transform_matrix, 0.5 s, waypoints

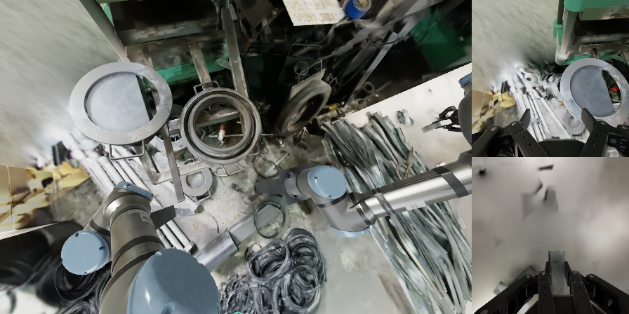R 101 -1196 76, 1 -13 -99, -99 -12 1, 29. L 370 447 405, 44 -1 -90, 0 -100 1, 88. Camera 72 2 759, 16 -16 -97, -26 -96 12
right matrix: 0.120 -0.993 0.011 0.101 -0.984 -0.121 -0.135 -1.196 0.135 0.005 -0.991 0.076; gripper: 0.029
left matrix: 0.897 0.000 0.441 0.370 0.006 -1.000 -0.012 0.447 0.441 0.014 -0.897 0.405; gripper: 0.088

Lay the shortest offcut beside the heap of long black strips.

right matrix: 0.120 -0.993 0.012 0.099 -0.978 -0.121 -0.170 -1.226 0.170 0.009 -0.985 0.019; gripper: 0.000
